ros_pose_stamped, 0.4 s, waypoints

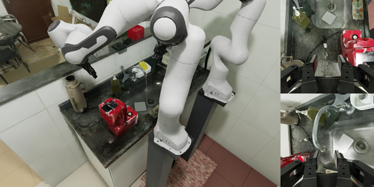R 434 -101 307, 20 59 -78, -4 -80 -60, 30. L 445 430 416, 0 -34 -94, -100 0 0, 40. Camera -295 760 1007, 52 -49 -70, -69 -72 0
right_pose: {position: {x: 0.4341, y: -0.1015, z: 0.3069}, orientation: {x: -0.943, y: 0.052, z: -0.089, w: 0.316}}
right_gripper: {position: 0.0297}
left_pose: {position: {x: 0.4452, y: 0.4296, z: 0.4160}, orientation: {x: 0.697, y: -0.696, z: 0.122, w: 0.124}}
left_gripper: {position: 0.0402}

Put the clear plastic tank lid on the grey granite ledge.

right_pose: {position: {x: 0.3796, y: -0.0788, z: 0.1708}, orientation: {x: -0.936, y: 0.081, z: -0.028, w: 0.341}}
right_gripper: {position: 0.0300}
left_pose: {position: {x: 0.4450, y: 0.4296, z: 0.4159}, orientation: {x: 0.696, y: -0.696, z: 0.121, w: 0.124}}
